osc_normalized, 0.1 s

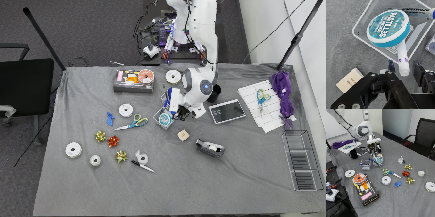R 602 -61 93, -5 -32 -95, -99 16 0, 33. Camera 1221 -157 1392, -45 1 -89, 1 100 0

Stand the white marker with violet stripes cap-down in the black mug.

[0.000, 0.000, 0.000, 0.000, 0.000, 0.000, 0.33]
